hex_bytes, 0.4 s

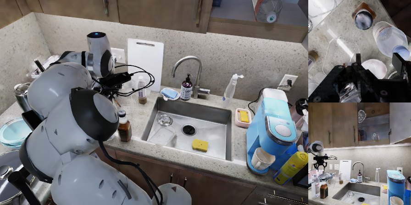R -216 678 729, 0 100 8, -80 4 -60, 55. Camera 977, 0 70 71, 100 0 0

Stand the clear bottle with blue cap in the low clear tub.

7C49688547C885D78D5D5
